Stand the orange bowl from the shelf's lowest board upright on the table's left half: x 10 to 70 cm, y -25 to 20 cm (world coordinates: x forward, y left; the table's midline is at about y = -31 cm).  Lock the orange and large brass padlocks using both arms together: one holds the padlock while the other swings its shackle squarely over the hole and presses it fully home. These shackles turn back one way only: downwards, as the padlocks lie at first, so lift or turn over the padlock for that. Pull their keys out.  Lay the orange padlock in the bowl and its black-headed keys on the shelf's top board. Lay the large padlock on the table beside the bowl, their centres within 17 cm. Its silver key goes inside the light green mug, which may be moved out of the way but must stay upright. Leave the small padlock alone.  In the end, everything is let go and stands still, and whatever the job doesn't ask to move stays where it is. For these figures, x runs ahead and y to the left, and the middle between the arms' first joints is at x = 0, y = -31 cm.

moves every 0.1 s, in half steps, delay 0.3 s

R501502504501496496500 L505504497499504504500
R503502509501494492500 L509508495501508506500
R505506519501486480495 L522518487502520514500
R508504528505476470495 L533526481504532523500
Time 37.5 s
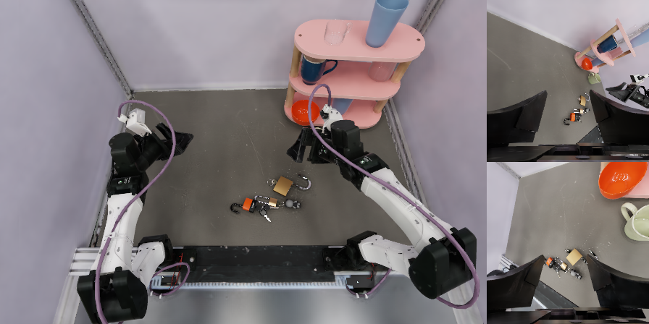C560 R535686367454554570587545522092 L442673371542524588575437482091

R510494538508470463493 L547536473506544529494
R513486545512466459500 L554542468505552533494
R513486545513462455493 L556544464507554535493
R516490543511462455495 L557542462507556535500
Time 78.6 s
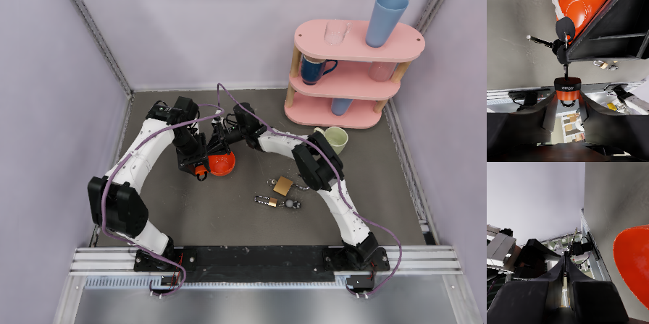C560 R454696373404514474520596480004 L457694352522597504596478519043

R508512530492504497497 L486504502503498509490
R512512528494502497497 L487502504503498509490
R512510524 L487502504503500509490
R511508520 L491502505503500507490
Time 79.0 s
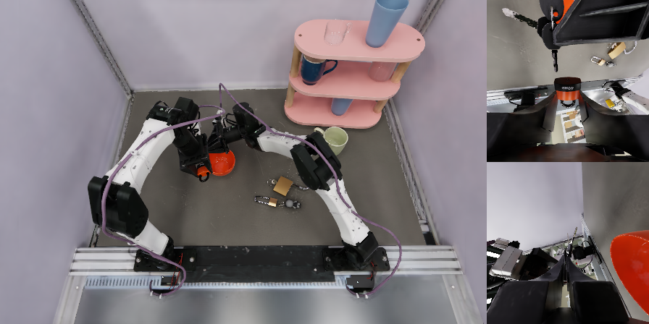C560 R452698375404515478521595475004 L459694351525597502595475519043

R512508514 L493500503
R513510510 L497498504
R513512508
R513514508
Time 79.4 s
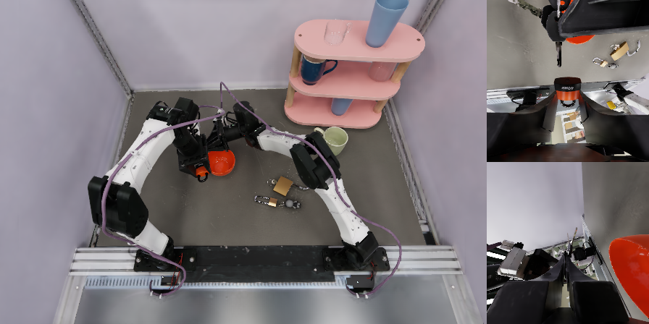C560 R452698378403515479520595474004 L457694351522598502596478519043

R513512508
R510510504
R506504499
R501498494
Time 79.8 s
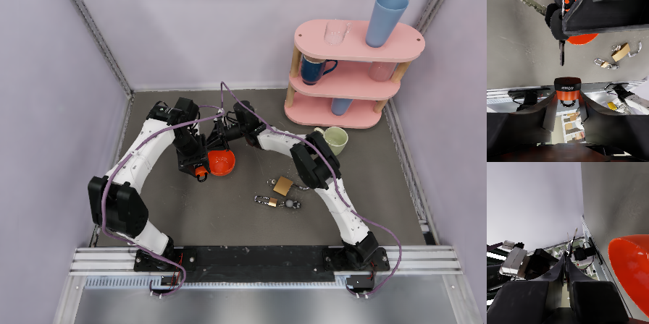C560 R453698379403515479521594473004 L457694352521598503596479519043

R499496494
R499496494
R497496495
R497498495
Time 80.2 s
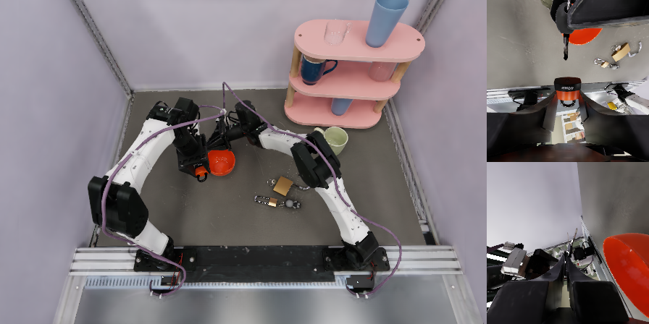C560 R454700379404516479522593472004 L457694351521598503596479519043

R498498498
hold
hold
hold
hold
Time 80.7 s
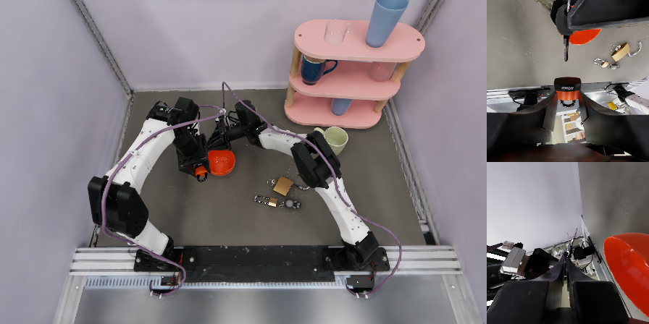C560 R454699379404516478522594473004 L457694352521598503596479519043

hold
R508492503504504499497
R515484508509506495497
R534466517518512487497
R553446525526520478497
R571420536535526473497
R583400541543530470497
